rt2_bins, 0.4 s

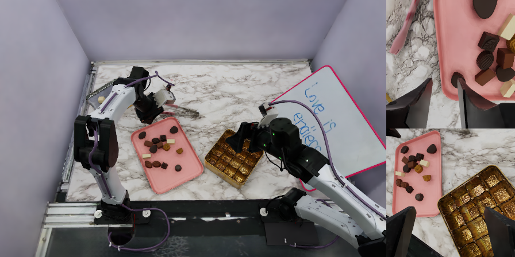R 212 -119 209, 71 55 -45, 37 -83 -43, 88. L 366 220 95, 18 -32 -93, -91 -40 -4, 32. Camera -176 45 953, 50 0 -87, -1 -100 0

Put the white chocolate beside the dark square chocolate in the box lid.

0 128 128 128 128 128 128 0 94 76 116 131 129 78 163
